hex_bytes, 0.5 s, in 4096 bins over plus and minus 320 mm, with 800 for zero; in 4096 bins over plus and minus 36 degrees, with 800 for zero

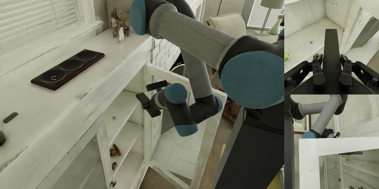R 41 617 744, -29 72 63, 91 0 42, 48. Camera 1101, 0 59 80, 100 0 0

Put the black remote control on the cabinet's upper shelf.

76D7DDAFA8E0867723E81
